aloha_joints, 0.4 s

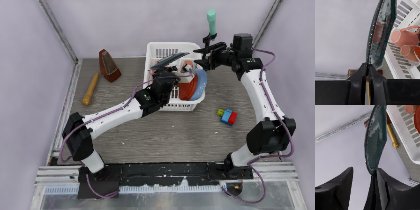R joints 4 89 89 -31 -35 85, 414 -148 349, 66 62 -42, -46 -11 -88, 39. L joints -56 94 79 2 -44 50, 373 4 325, 97 -19 -16, -24 -49 -84, 5. Camera -176 16 958, 50 1 -87, -1 -100 -2
[-0.974, 1.637, 1.385, 0.039, -0.768, 0.873, 0.05, 0.065, 1.552, 1.560, -0.545, -0.609, 1.482, 0.44]

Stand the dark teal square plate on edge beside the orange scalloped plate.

[-0.974, 1.637, 1.385, 0.039, -0.768, 0.873, 0.00, 0.197, 1.688, 1.595, -0.403, -0.499, 1.578, 0.45]
